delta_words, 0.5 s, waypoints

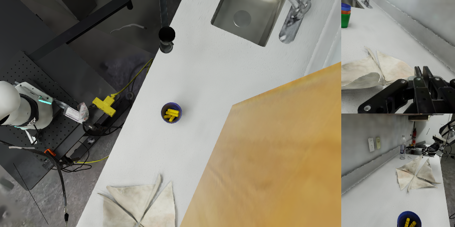R -211 784 -469, 83 24 50, 55 -30 -78, 9. Camera 966, 0 100 7, 100 0 0

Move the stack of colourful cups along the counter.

R left 2 up 16 away 3 tipleft 1 open 60
